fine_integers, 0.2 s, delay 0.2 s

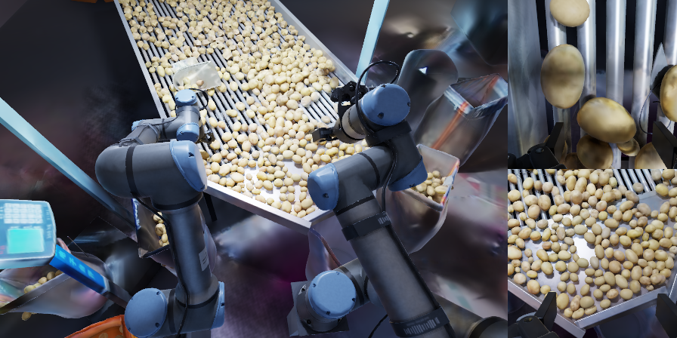R 374 -302 422, 47 1 -88, 3 -100 1, 87. L 661 146 46, 0 1 -100, 34 -94 -1, 77. Camera -132 -37 1064, 55 -4 -83, -9 -100 -1
37413,-30230,42216,30451,478,7686,8695,66056,14590,4566,-30877,-5472,44,7749

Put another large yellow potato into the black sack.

37414,-30229,42218,30451,478,7687,8760,66068,14743,1547,-30875,-5491,45,3795
